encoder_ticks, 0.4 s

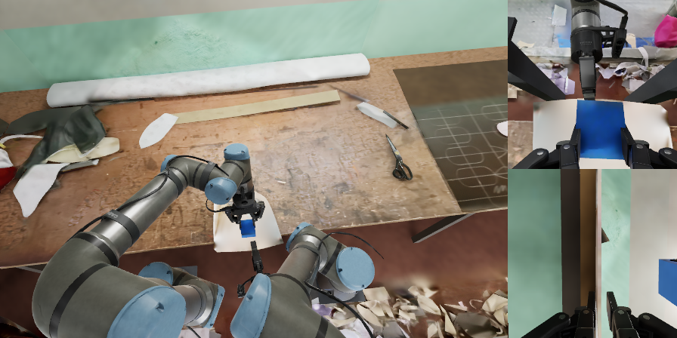R joints 52 -129 -142 -89 45 90, 142 0 5, 99 15 2, -2 0 100, 16. L joints -113 -82 -126 -84 78 154, 185 18 121, -44 -4 -90, -9 100 1, 44. Camera -128 -5 1039, 51 -1 -86, -6 -100 -2
2636,582,432,1031,2558,3069,16,762,1116,614,1096,2937,3799,44

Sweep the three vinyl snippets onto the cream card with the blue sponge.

2670,582,441,1022,2592,3069,37,748,1130,584,1115,2932,3786,4
